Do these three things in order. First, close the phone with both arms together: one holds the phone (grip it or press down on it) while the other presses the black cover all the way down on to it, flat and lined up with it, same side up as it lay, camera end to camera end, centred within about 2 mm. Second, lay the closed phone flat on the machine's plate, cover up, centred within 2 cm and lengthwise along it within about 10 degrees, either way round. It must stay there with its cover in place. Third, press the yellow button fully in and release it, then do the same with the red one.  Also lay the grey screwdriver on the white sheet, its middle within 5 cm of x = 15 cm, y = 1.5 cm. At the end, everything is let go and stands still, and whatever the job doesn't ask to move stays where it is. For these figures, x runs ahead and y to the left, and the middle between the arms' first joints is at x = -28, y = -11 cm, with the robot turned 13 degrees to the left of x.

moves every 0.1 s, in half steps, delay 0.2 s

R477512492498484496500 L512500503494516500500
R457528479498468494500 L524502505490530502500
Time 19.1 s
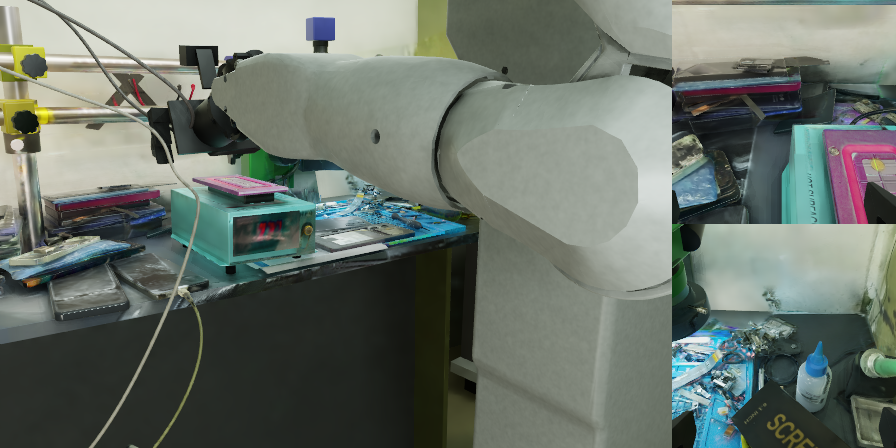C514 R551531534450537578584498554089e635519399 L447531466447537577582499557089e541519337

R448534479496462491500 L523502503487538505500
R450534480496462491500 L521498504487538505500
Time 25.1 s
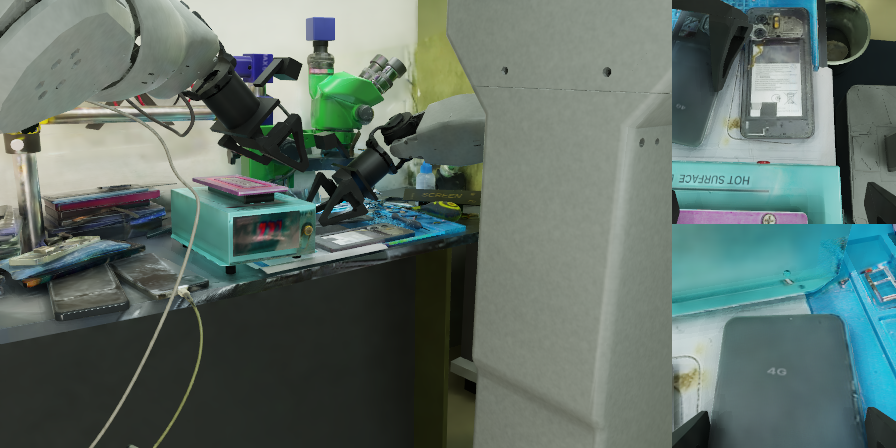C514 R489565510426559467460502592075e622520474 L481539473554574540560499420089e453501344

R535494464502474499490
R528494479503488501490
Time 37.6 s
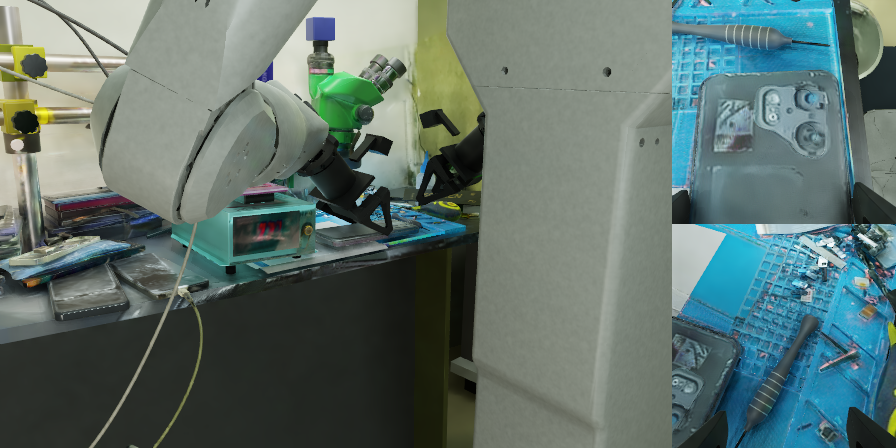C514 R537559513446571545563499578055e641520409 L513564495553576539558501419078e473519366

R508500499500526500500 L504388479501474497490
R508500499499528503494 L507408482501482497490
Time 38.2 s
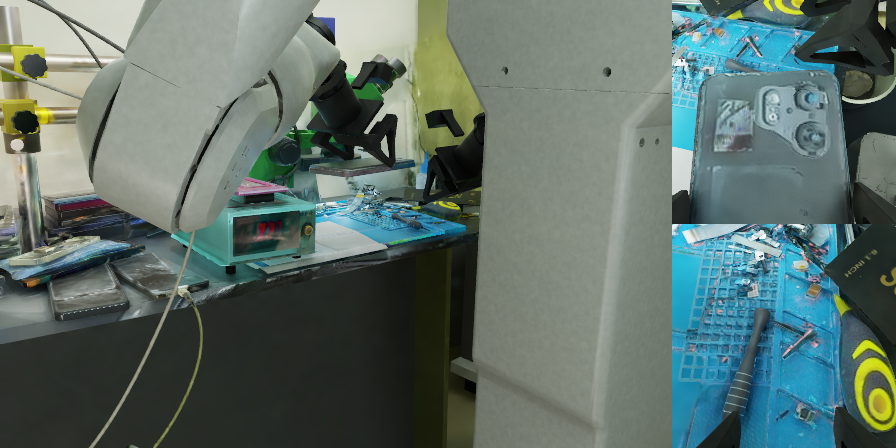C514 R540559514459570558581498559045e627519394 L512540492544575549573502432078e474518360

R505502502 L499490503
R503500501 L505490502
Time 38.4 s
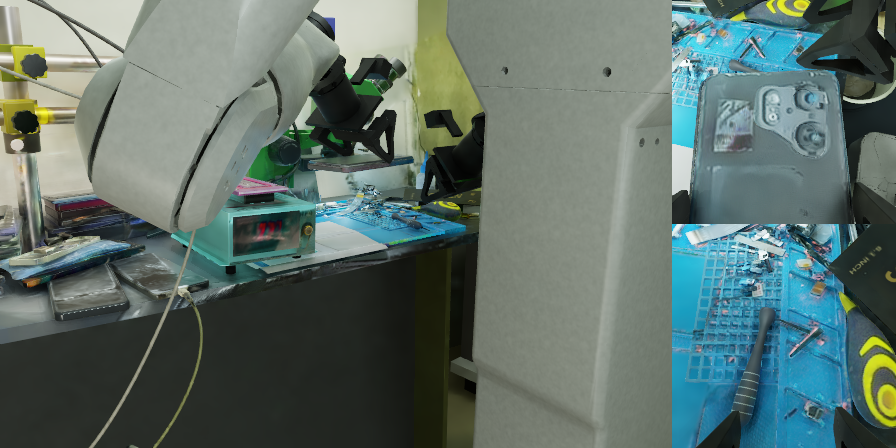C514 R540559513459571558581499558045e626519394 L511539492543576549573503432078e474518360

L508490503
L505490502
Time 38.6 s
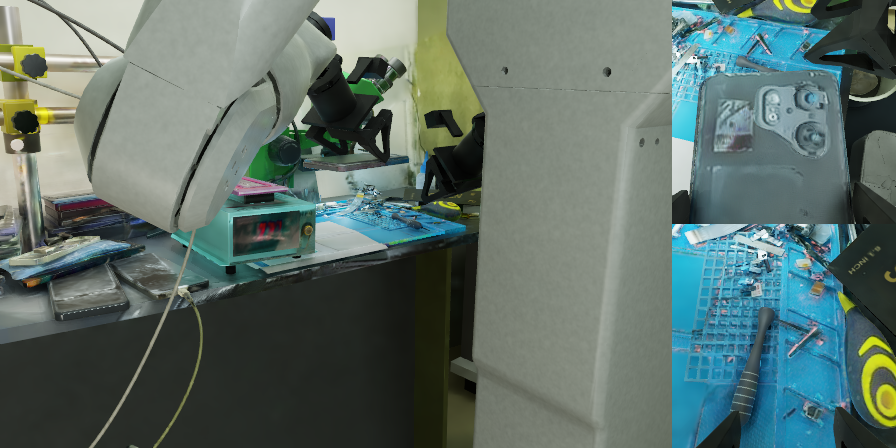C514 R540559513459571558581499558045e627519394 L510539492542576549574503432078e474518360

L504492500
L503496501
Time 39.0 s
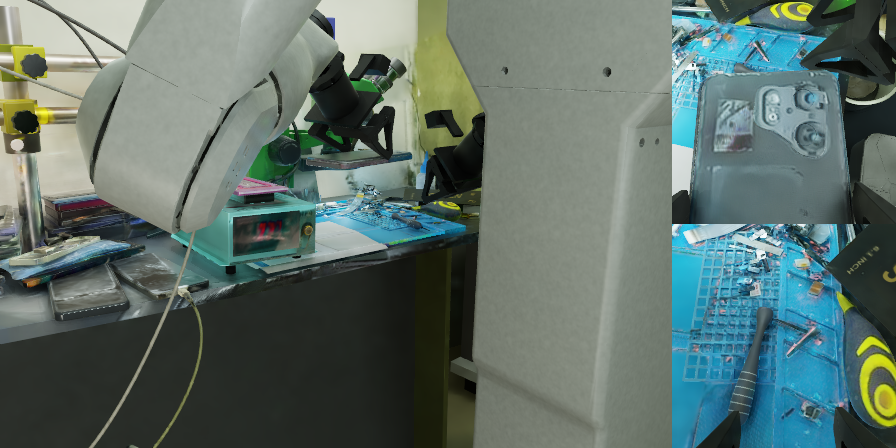C514 R540559513459571558581499558045e627519394 L511538492543575550573503432078e474519360

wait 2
L499500503e502500499
L496498506502496499490e504500498
L492494512506492498490e503502497
L489492515507488497490e504502494
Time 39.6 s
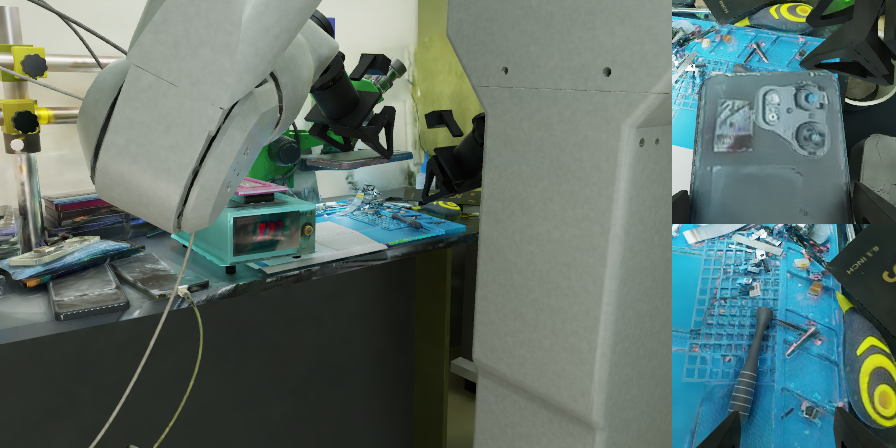C514 R540559513459571558581499558045e627519394 L511538492543575550573503432078e474519360

L486490519507484497490e506502493
L483488522509480496490e508502492
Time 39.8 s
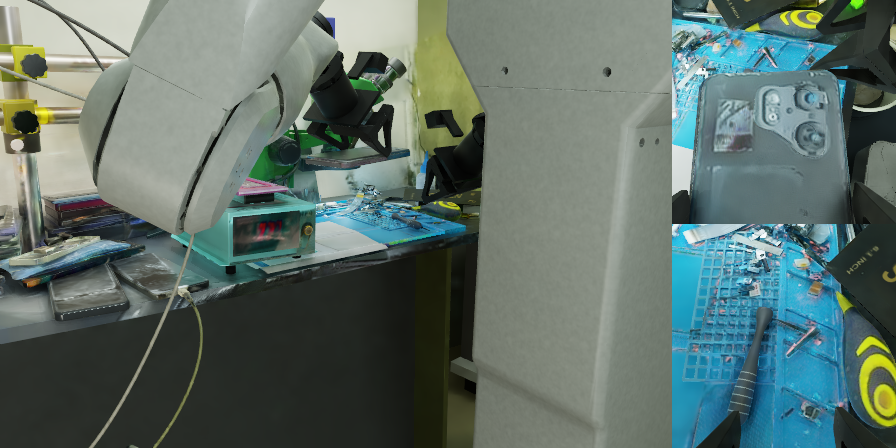C514 R540559513460571558581499558045e627519394 L510537494542573555576504436078e474519360

L480484524511478495490e510502492
L474484522511476495490e511502491
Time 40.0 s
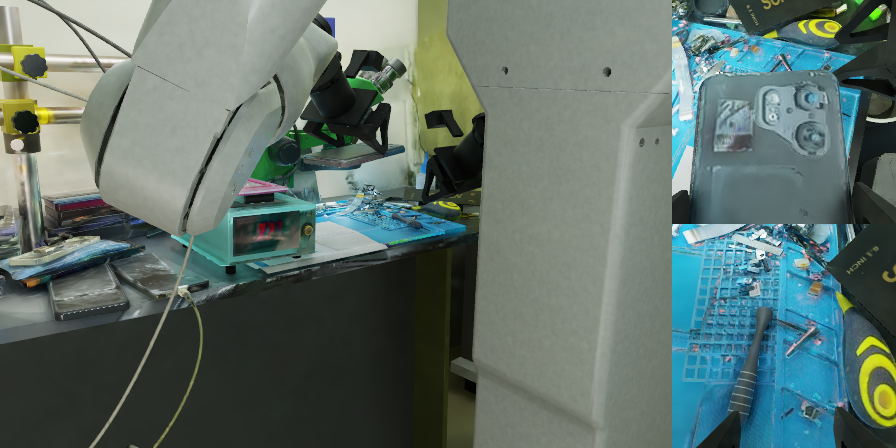C514 R540559513460571558581499558045e627519394 L508536497538570560581506442078e475519359

L468484522511472495490e511504491
L465486521508470494490e513504490
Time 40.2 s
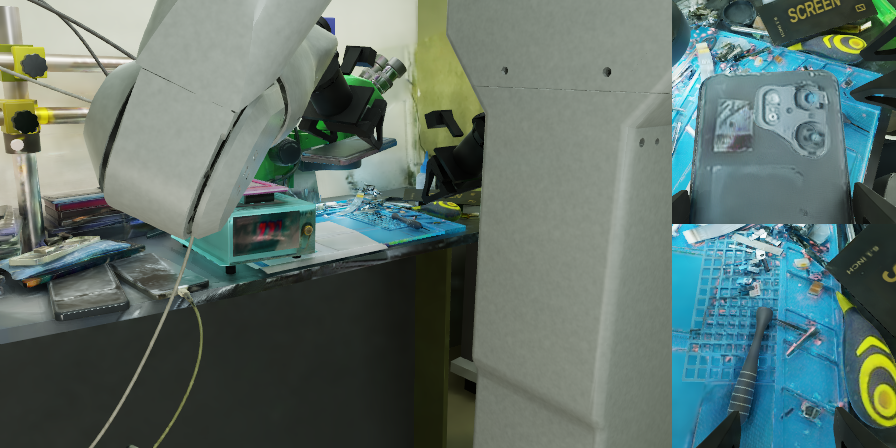C514 R540559513460571558581499558045e627519394 L506534499535568565585506447078e476519358

L461488516508468494490e513504490
L453488513507466495490e513504490
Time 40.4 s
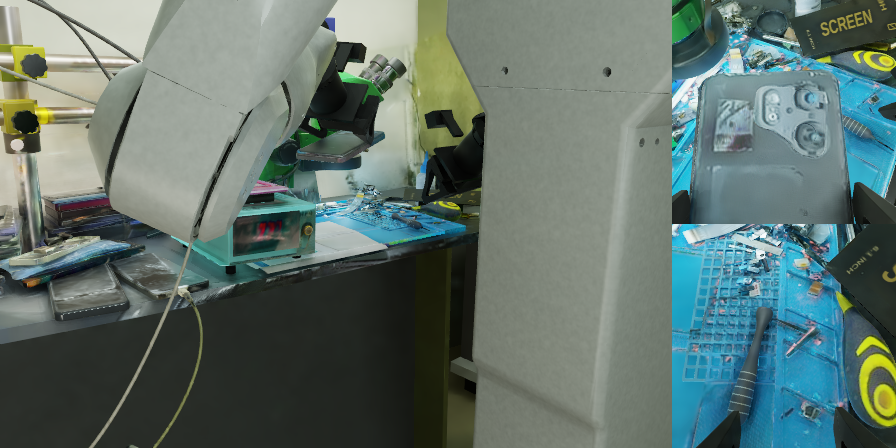C514 R540559513460571558581499558045e627519394 L502533502528564572591506459078e477520357

L449492508507464495490e514504487
L447496503505462496490e515504489
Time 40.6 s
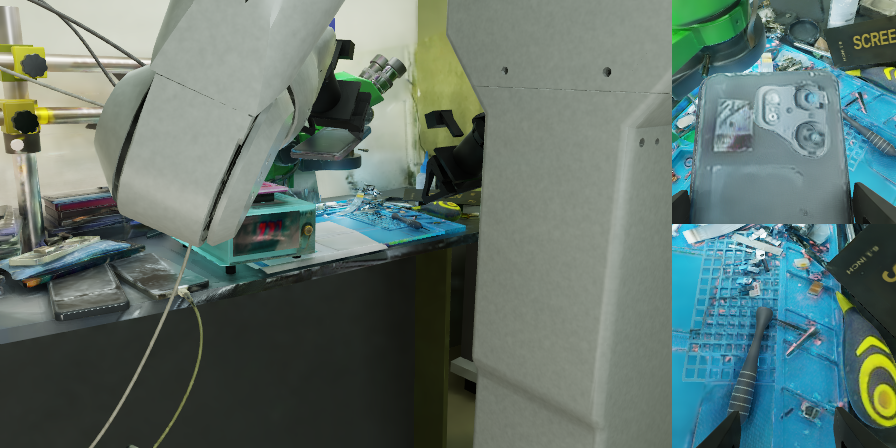C514 R540559513460571558581499558045e627519394 L498532504521562576595506468078e478520357

L446500497502462495490e514504487
L445504488498462496490e515502489
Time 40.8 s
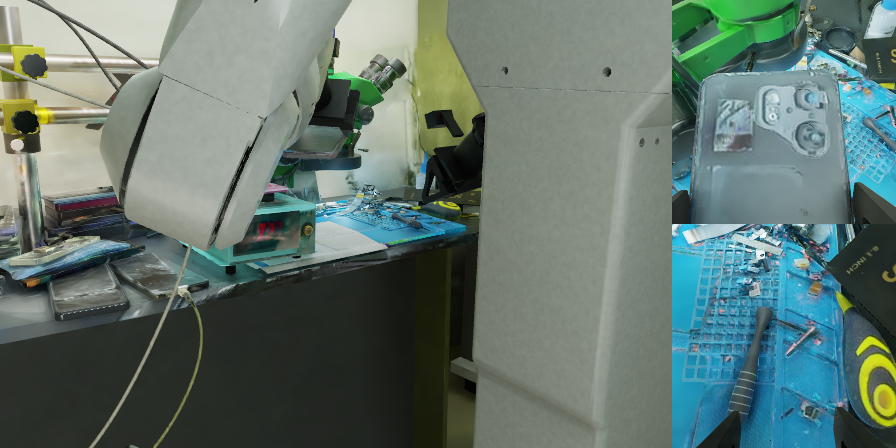C514 R540559513460571558581499558045e627519394 L490531505509559580599505486078e480520355

L443506483497462497490e515502489
L445508478495464498490e515502489
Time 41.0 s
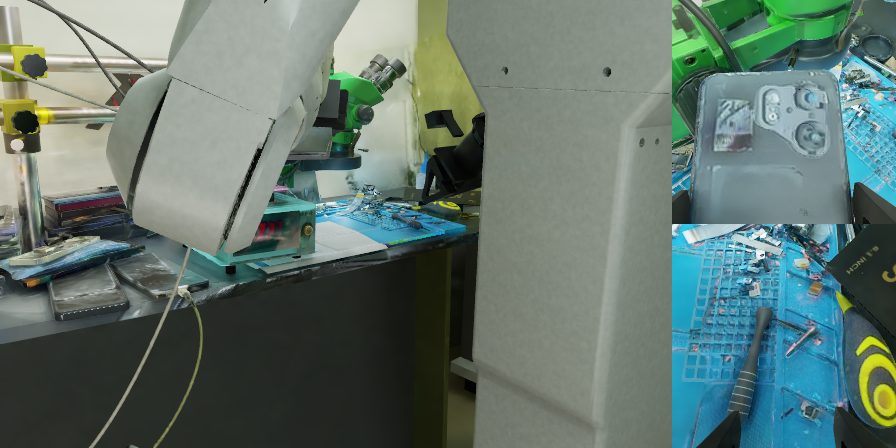C514 R540559513460571558581499558045e627519394 L485531504498560580600503500078e481520354

L448514470492464497490e514502487
L450516465492466497490e514502487
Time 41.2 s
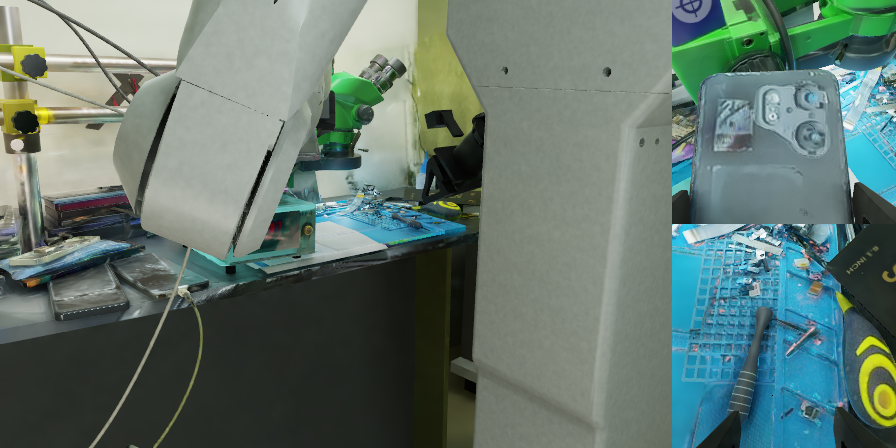C514 R540559513460571558581499558045e627519394 L478532502488561578599503513078e483521353

L456518462490468498490e514502487
L459520459488470498490e513502490
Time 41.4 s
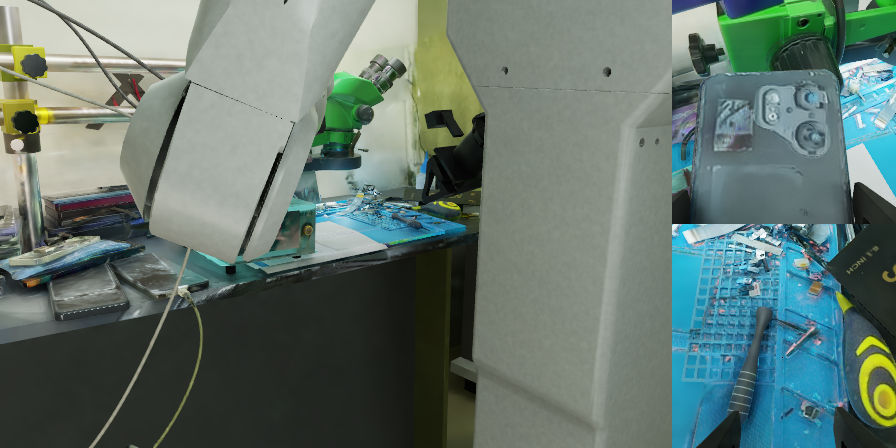C514 R540559513460571558581499558045e627519394 L473534499479563574597502526078e484521352

L466520460488472498490e511502491
L468516459489474500490e511502491
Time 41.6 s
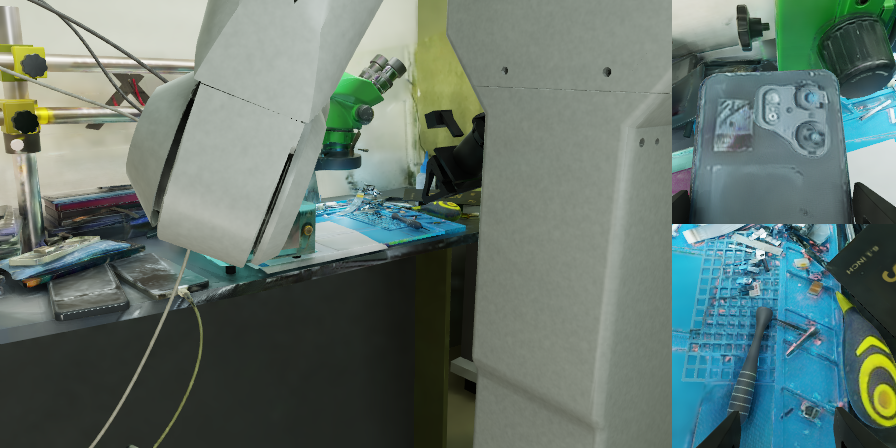C514 R540559513460571558581499558045e627519394 L469535495472566570594502535078e485521351

L473514461489478500490e510502492
L478512464489482500490e508500494
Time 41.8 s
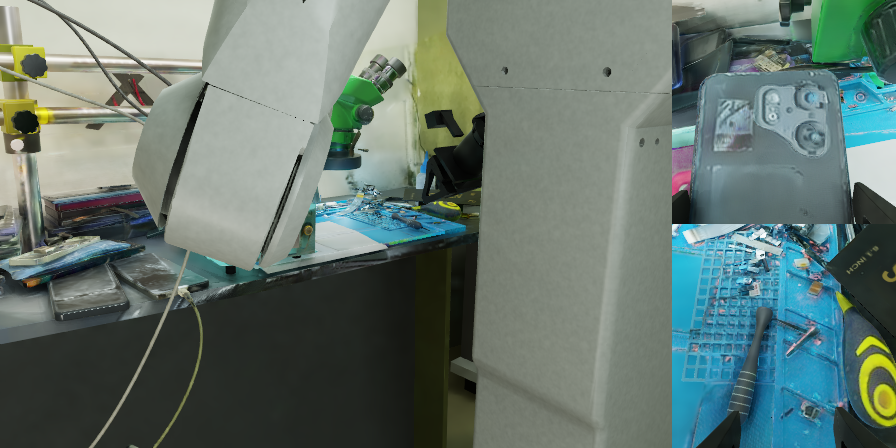C514 R540559513460571558581499558045e627519394 L466537491466569564590504544078e486521350

L482510468489486500490e507500495
L485508476491488499490e507500495
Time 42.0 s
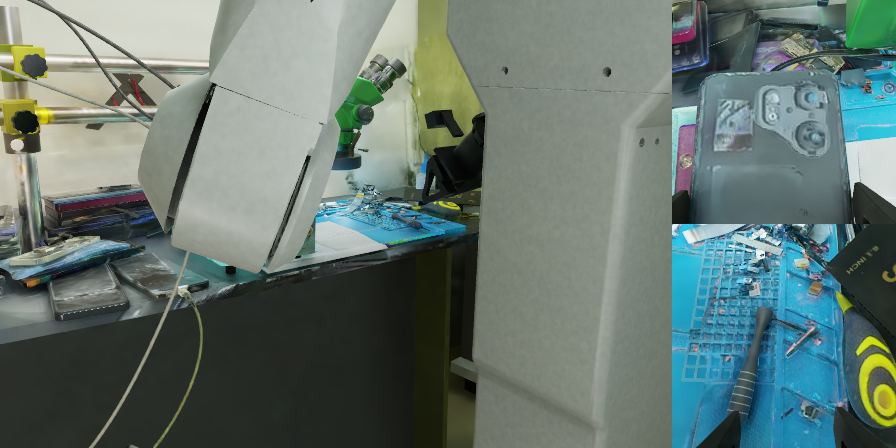C514 R540559513460571558581499558045e627519394 L463539487460572557585506552078e487521349

L490504481494492500490e506500498
L493502490e503500497
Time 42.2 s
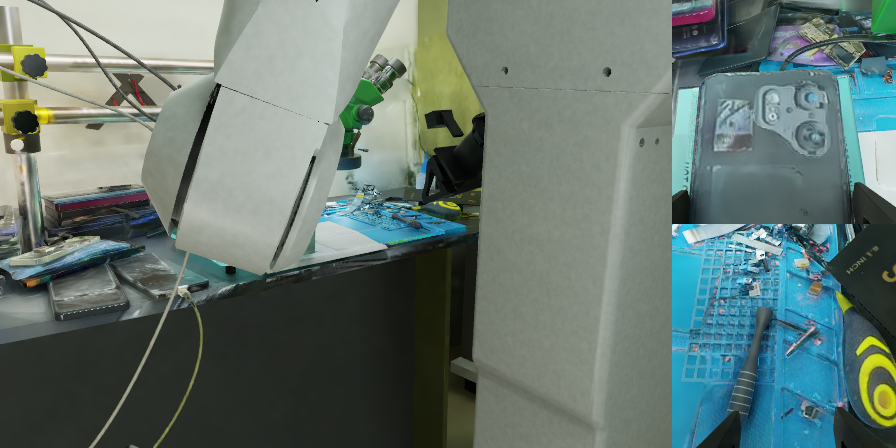C514 R540559513460571558581499558045e627519394 L461540485459573554584507555078e488521349

L496500495e501500497
hold
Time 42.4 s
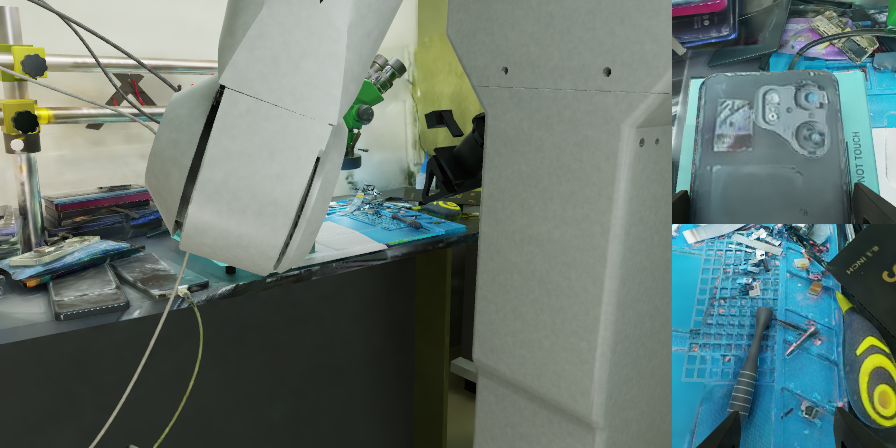C514 R540559513460571558581499558045e627519394 L461541483458574552582507557078e488521348

hold
hold
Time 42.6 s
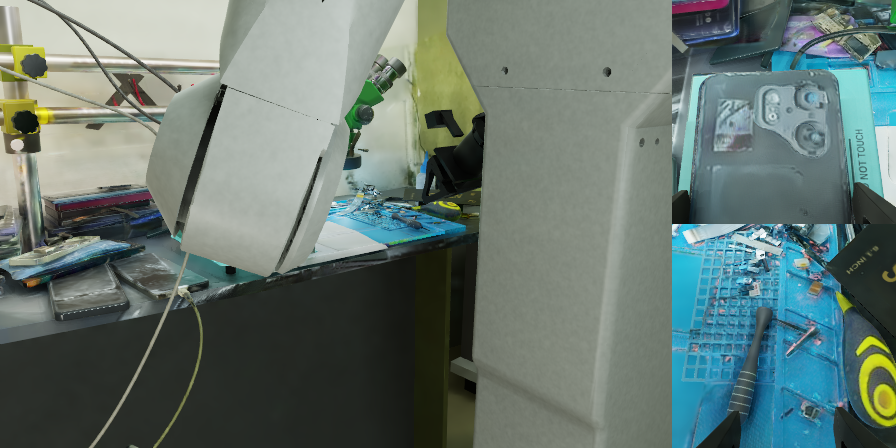C514 R540559513460571558581499558045e627519394 L461541483458574552582508557078e488521348

hold
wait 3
L499506498
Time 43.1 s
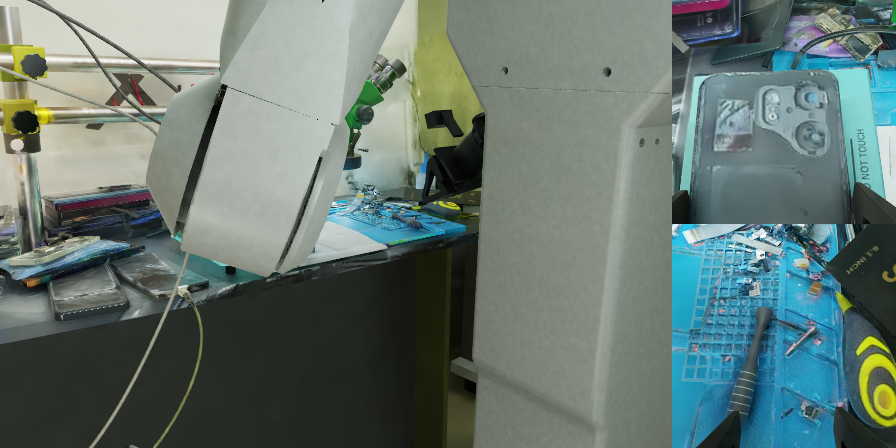C514 R540559513460571558581499558045e627519394 L460541483457574551582508556078e488521348

L499512498
L500516500
L503518501
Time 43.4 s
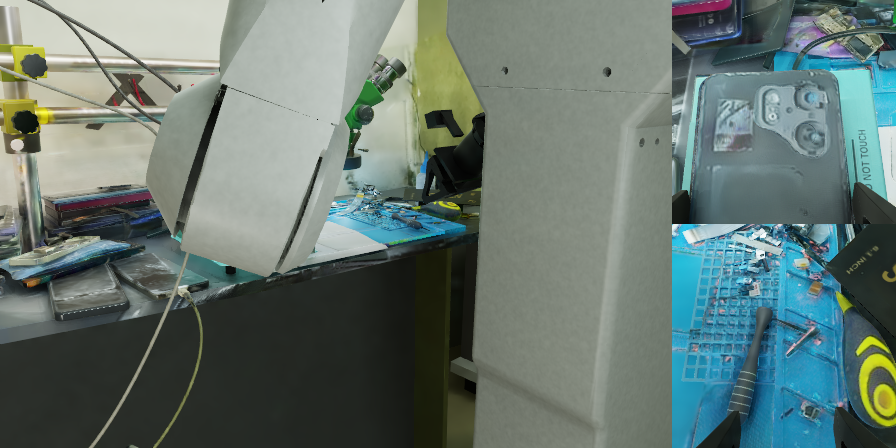C514 R540559513460571558581499558045e627519394 L460541483457574551582508557078e488521348

L502518499e513504499
L502518499e514504498
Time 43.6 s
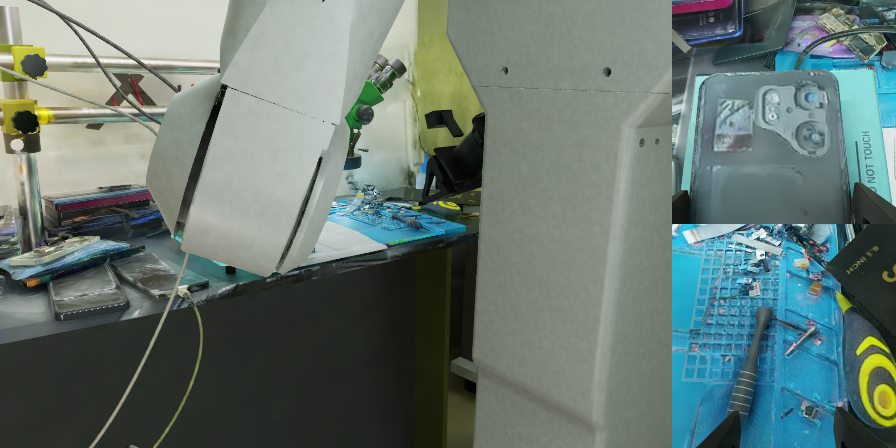C514 R540559513460571558581499558045e627519394 L460542483457574551582508557078e489521348

L503522497
L504522498
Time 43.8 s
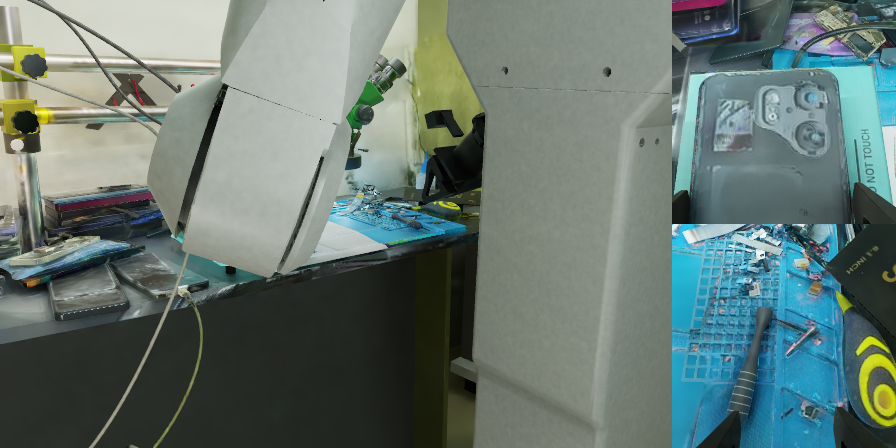C514 R540559513460571558581499558045e627519394 L460543483457574552582508556078e489521348

L504522498
L500500500500500500490
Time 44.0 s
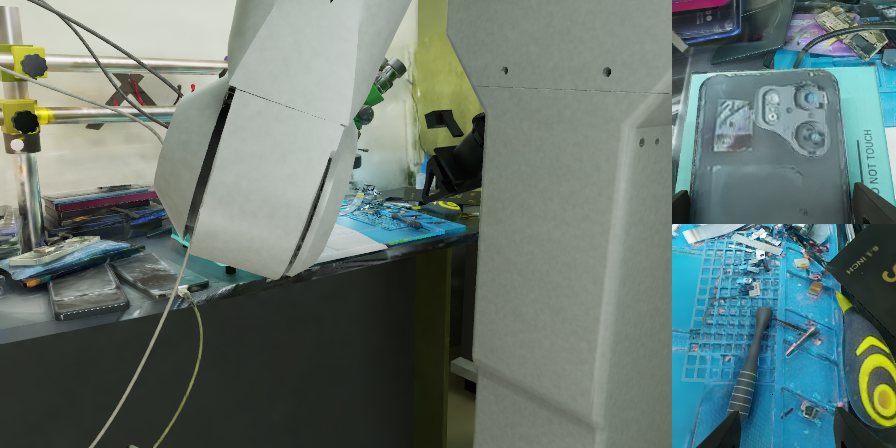C514 R540559513460571558581499558045e627519394 L460543483456573552582508557078e490522348

L500500500
hold
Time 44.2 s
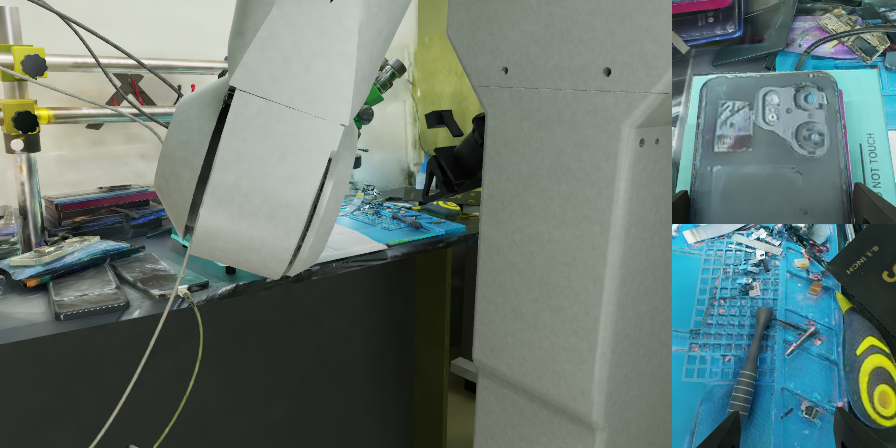C514 R540559513460571558581499558045e627519394 L459544483456573552582508557078e490522348

L502508499
R477516503500500500494 L504506498500500500514
R455530506500500500494 L504506498
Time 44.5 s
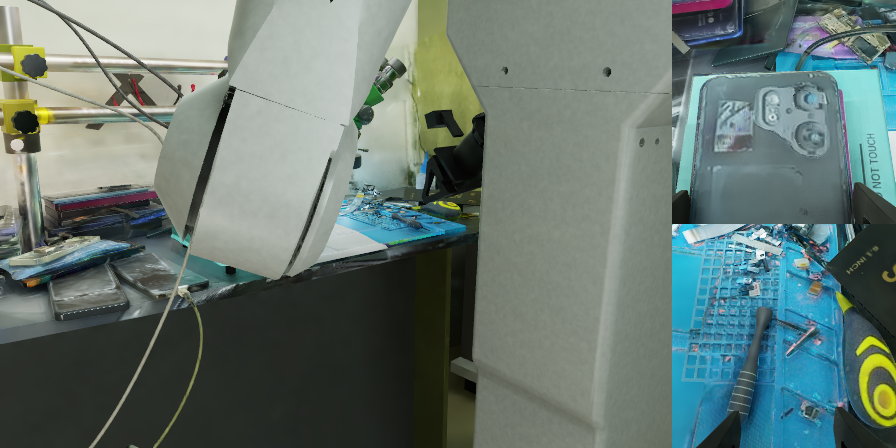C514 R540559513460571558581499558045e627519394 L459544483456573552582508557078e490522348

R448538507498500501493 L502506499499500498512
R450530504e481514527 L504508498
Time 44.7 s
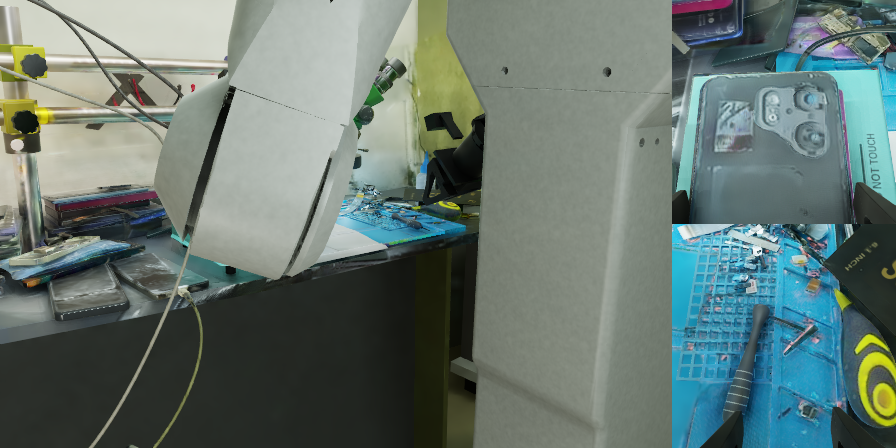C514 R539561514461571558582497558041e626519395 L459543483456573552581508557083e490522348

R474526505e503510527 L504504500
R488526503
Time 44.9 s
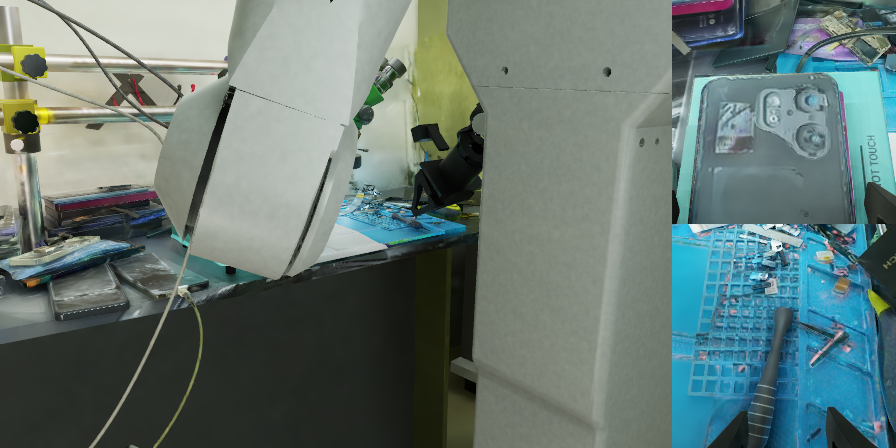C514 R534565514461571558582498558037e623521397 L459543483456573553581508557089e490522348

R502520504 L500492500
R500514500 L499480498e518506506
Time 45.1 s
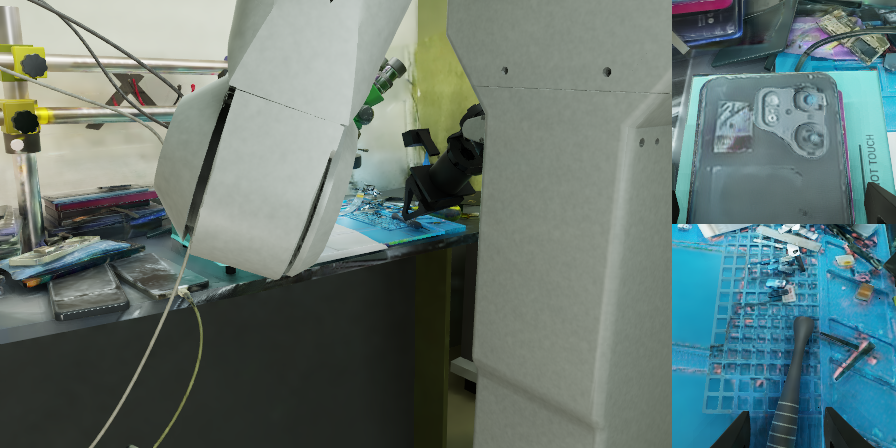C514 R531567514460571558581499558036e622522399 L459543483456573553581508557089e490522348

R497506499501500502493e516502513 L509472490501502502496e519504494
R500504500501500502493e520502516 L519466483505502502500
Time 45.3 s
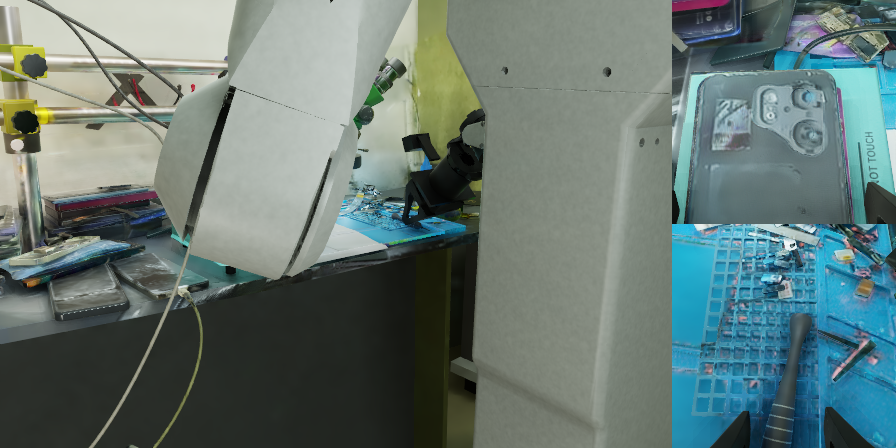C514 R531569515460571558581498558036e623522400 L459544483456573552582508557089e490522348

R500502500500498500483 L546486459510506502482
R497502499500500500487 L558504437512508503484
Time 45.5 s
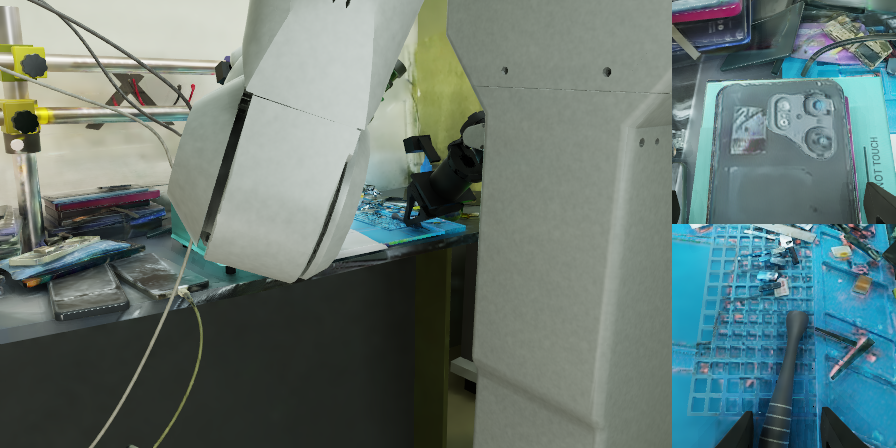C514 R532569515460571558582499557030e624522401 L459540482455572553581508557087e492522347

R495500498500500500484 L565516418512510503477
R495500498500500500491e512502512 L565516416512510503486
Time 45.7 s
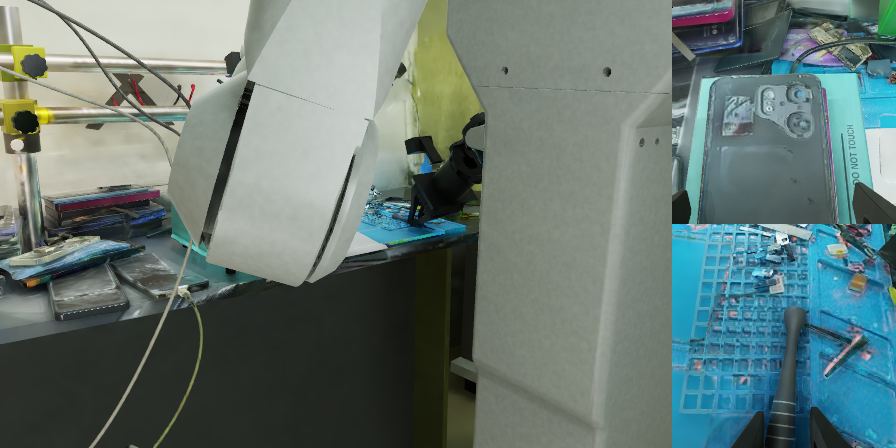C514 R532570515460571559582498558015e626522402 L466538477456568559583506555069e492519338

R495500498500500500494e514502513 L564512421513512505477e516444389
R498500501500498500495 L565514423513512505485e524442397
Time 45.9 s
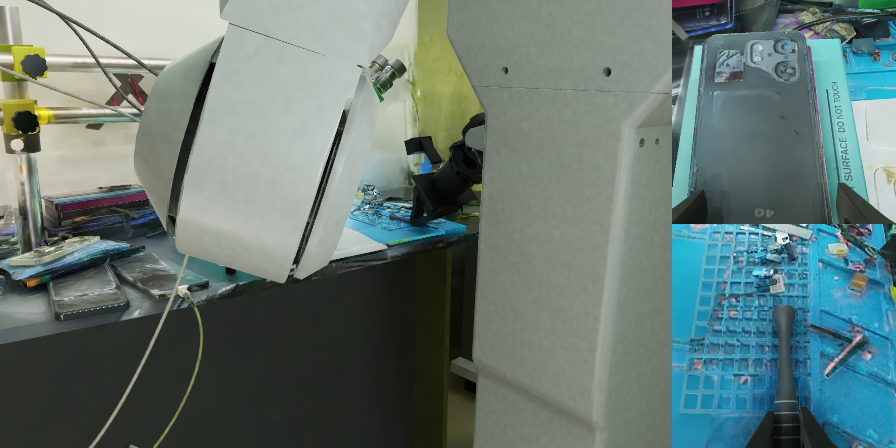C514 R532570514461571559582498557012e626522402 L472539470457564564585504553054e492514327

R496482500500490500495 L564528432514510503477e523444410
R484466492500480500490 L566540440514512503487e511444424
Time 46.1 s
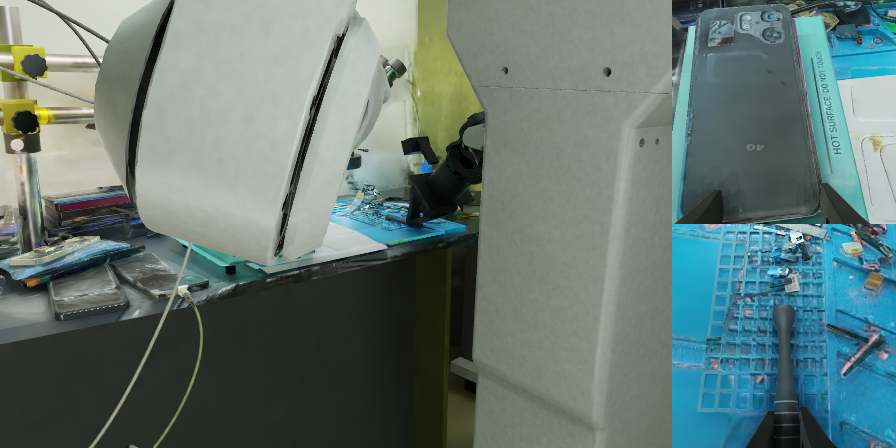C514 R531570514460571558582499558012e627522403 L477540463458560568587504550038e493509317

R465464484502470499490 L552558459510510504484
R449472478502464499490 L535564479510508504492
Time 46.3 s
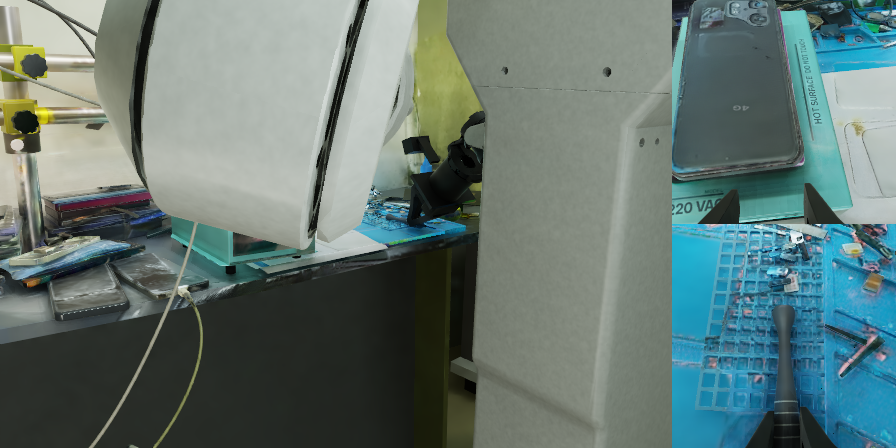C514 R530568513456572555578499563012e629522406 L484542458460554574588501547023e495504310

R438488472502460499490 L523562497512508503489
R436496473502460499490 L519562503512508503494
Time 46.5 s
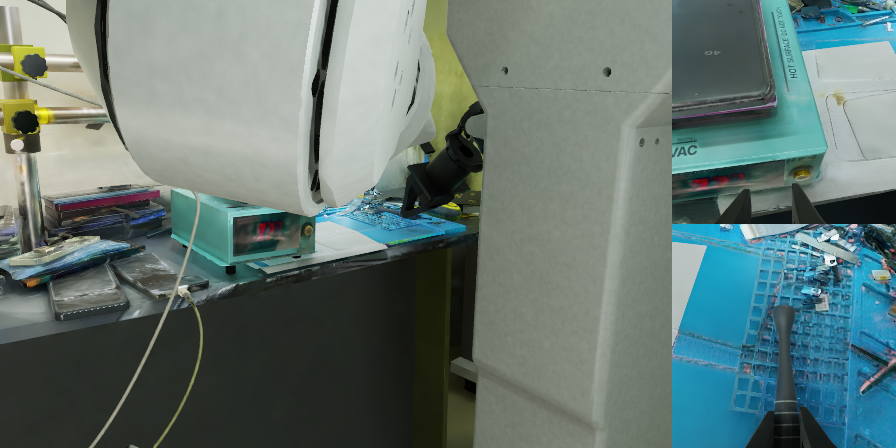C514 R526565511451571551572499570012e632523410 L488547455462552576590501544017e495501307

R434502472502460499490 L516560506510506504490
R435502473504462498490 L514554512510506504495
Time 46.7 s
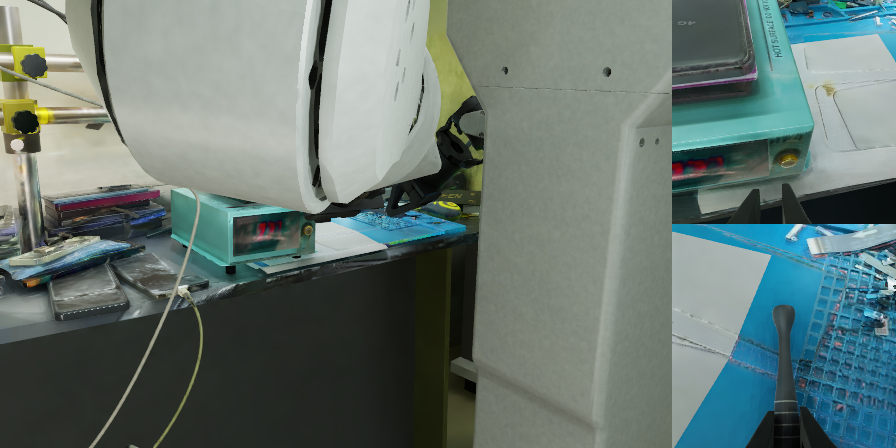C514 R519564507444571543561500579012e635524417 L490553455464548580591500542009e495501307

R433502474504462498490 L500530520507502501500
R433502474502460499490e498502609 L490514522
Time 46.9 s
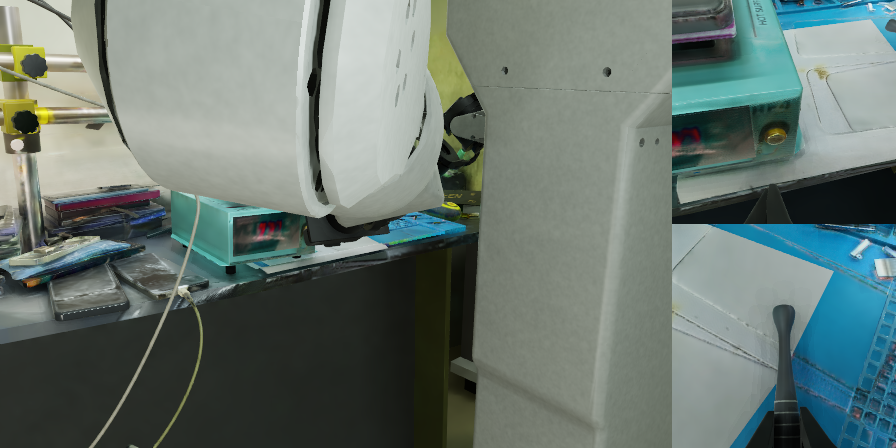C514 R512564503438571534549500587012e636524425 L492559455465545582592500539000e495502307

R441506479502464499490e494498604 L490502517
R452508490504468498490 L494498511
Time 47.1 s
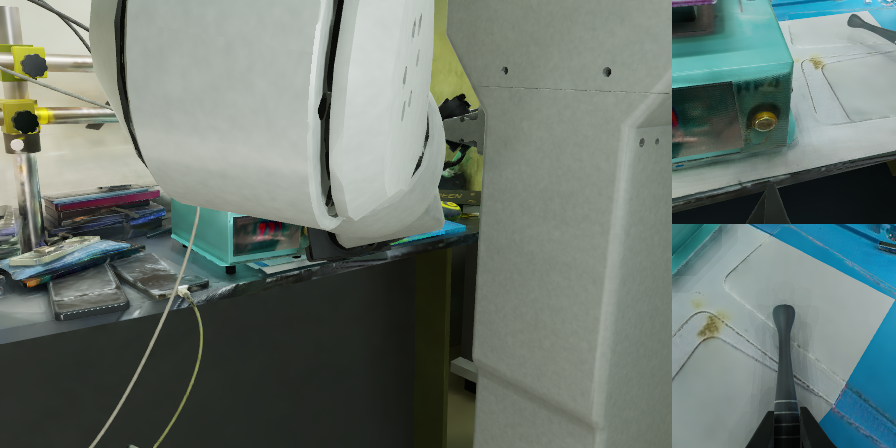C514 R505565499434571525536500593012e636525434 L492563456465544583592500539000e496503309

R471514499504480498490 L497498503
R486518502502488499490
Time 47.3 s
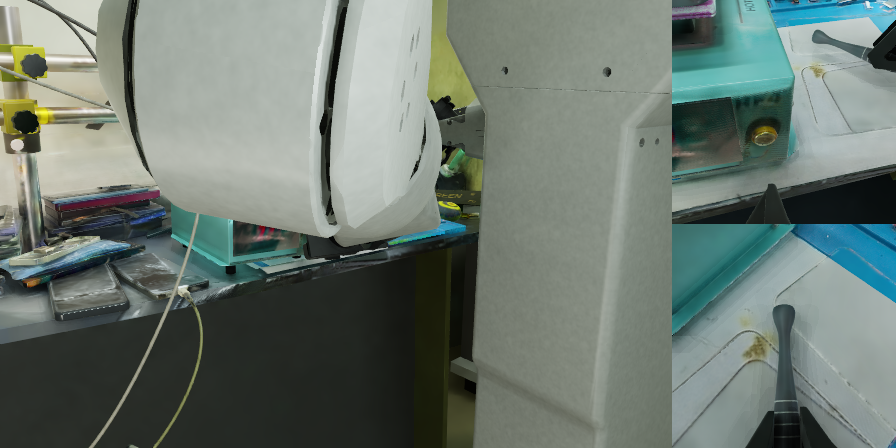C514 R498566496432571516523500597012e635525443 L492562458465543583592499539000e496504310

R493524499500490500490
R496530491499490498490
